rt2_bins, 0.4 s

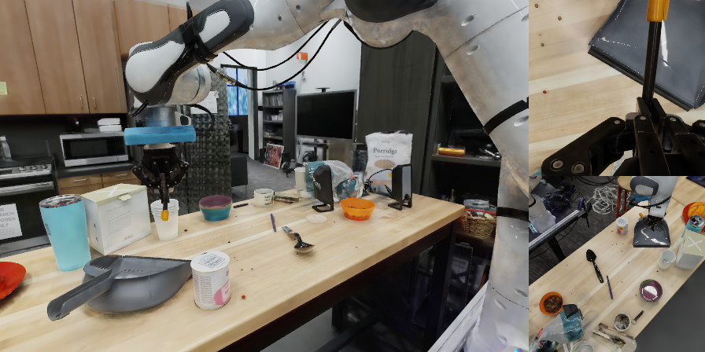R 622 317 179, -2 0 -100, 34 94 -1, 9. Camera -27 520 385, 76 -60 -24, -63 -78 -2

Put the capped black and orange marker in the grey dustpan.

0 142 140 95 128 127 90 255
